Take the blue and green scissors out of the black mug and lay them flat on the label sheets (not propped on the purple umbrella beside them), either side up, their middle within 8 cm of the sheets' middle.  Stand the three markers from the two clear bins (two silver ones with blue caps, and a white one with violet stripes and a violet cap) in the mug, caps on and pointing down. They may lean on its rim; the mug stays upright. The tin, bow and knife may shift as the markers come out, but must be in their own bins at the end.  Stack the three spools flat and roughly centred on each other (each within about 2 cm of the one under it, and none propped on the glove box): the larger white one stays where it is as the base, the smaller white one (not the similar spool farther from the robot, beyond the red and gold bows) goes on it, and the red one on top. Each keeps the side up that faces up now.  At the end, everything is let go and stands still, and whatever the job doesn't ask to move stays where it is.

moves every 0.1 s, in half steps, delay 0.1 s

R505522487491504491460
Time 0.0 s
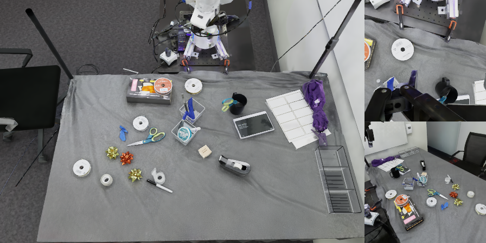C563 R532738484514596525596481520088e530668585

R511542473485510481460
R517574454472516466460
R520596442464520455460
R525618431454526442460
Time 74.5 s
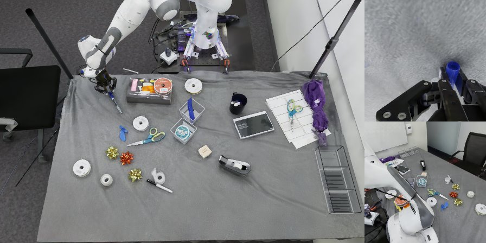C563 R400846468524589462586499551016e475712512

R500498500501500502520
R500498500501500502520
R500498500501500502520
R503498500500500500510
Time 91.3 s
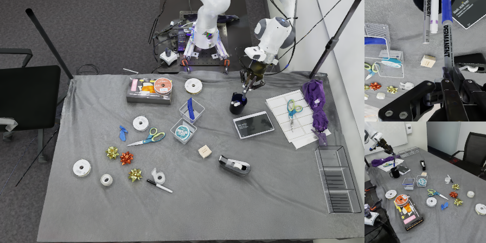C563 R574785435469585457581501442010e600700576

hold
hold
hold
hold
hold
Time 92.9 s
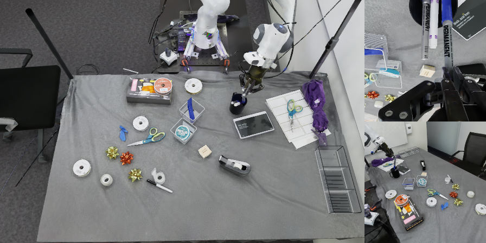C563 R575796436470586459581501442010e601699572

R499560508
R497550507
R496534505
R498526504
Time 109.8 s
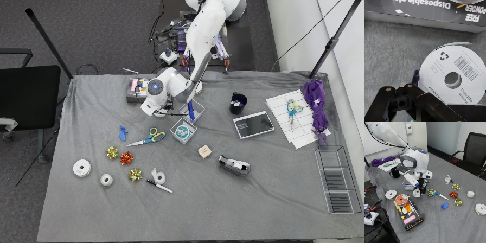C563 R472831440498597524600502502082e539695494

R619382629505504497490
R626408634504504495490
R631458638503504493490
R630498634499504496490
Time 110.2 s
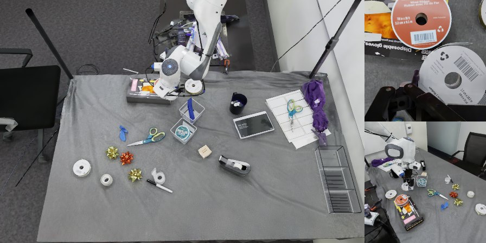C563 R488815456497596526600502502082e543677513

R625540627
R618566620
R598576602
R577576585
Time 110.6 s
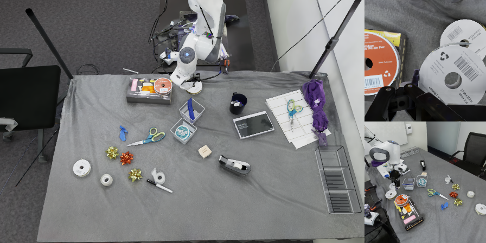C563 R508821475500597526600499502082e538668528

R549562556
R527550535
R501530512
R483518500
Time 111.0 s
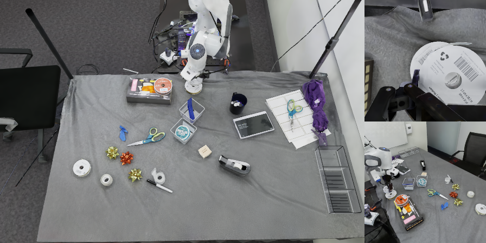C563 R519830486502597525600498501082e540669528

R476508490
R476502487
R479500488
R479500488
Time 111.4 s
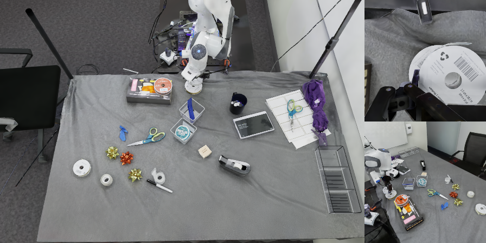C563 R519832487501597525600499501082e542670526

R481500487
R486500488
R491500491
hold
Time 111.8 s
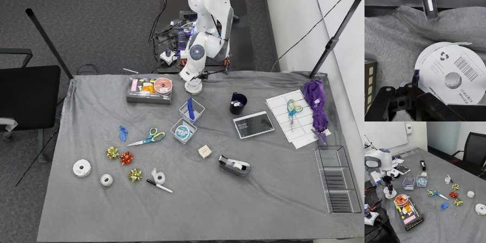C563 R517832485500597525600500500082e542670525

hold
R503500505
R505498504
R505498504
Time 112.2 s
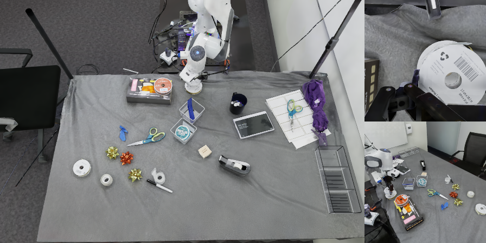C563 R516832485499597525600501501082e543670524

R504498502
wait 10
R502510499
R502520499
R499536498
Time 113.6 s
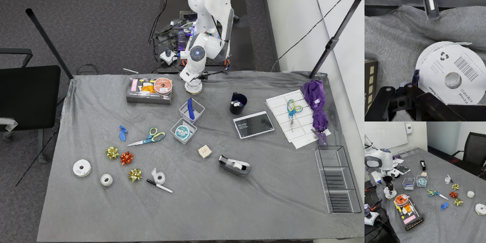C563 R517832485500597526600500500082e543671524

R492548499
R482556498
R476558500502496506490
R476550500502494506490
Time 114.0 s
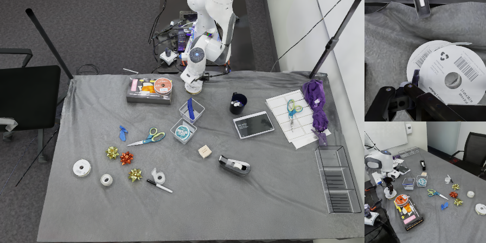C563 R520836485503597525600497498082e545673520

R478540500502494506490
R480530499500496507490
R482522498499496506490
R484518499498496504490
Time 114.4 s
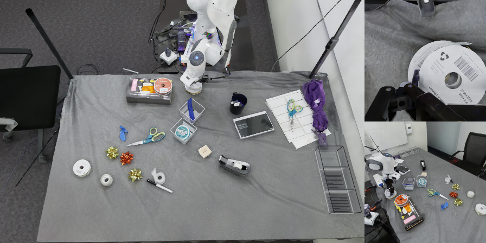C563 R519840485502596526600498499082e547676515

R484516499
R483516500
R484514501
R490510502
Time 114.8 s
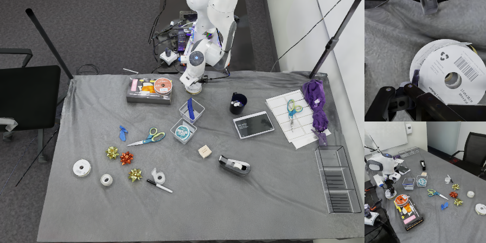C563 R518841485501597526600499500082e547676514

R496506501
hold
hold
hold
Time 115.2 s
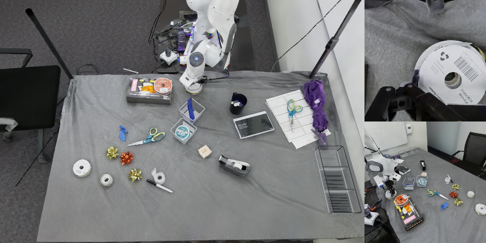C563 R516842485500597526600500501082e548678513

hold
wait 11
R501498502500500500514
R501498502500500500506
R501498502500500500506
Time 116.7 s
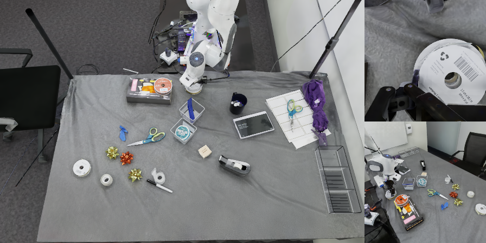C563 R517842485500597526600500501085e548678513

hold
hold
R501500504
R501500504
hold
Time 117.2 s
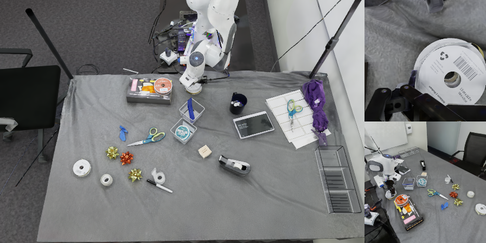C563 R517842485500597525600500501088e548677513

hold
hold
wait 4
R497486500
R497472500
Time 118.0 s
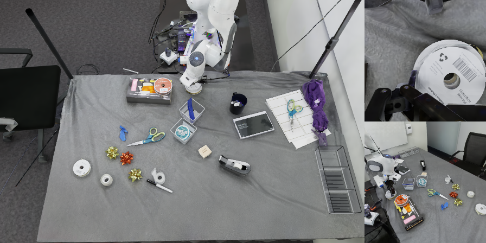C563 R517842485500597525600500501088e548677514

R486446498507500500500
R481424497512502499500
R454400490520504498467
R431384482528504498467
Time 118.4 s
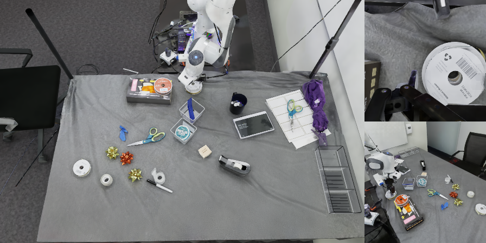C563 R513835485498596529600501503086e546674518

R393386470536504499471
R361394458543504502481
R333418453548502506492
R310440452555498508500
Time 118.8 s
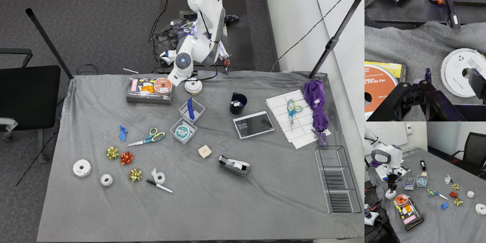C563 R501819483504590543600496499055e540671522

R312470458556494510500
R328496464556492510500
R371518468547492508500
R406530473539492507500
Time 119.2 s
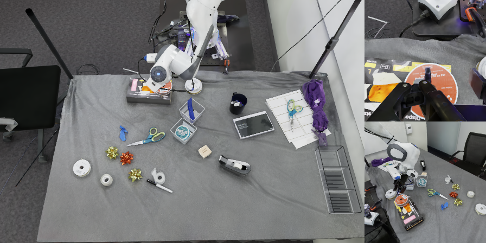C563 R477810478503580560600498498055e540681507

R443530478528494505500
R470522482518496502500
R485516486512498499500
R494512487508498497500
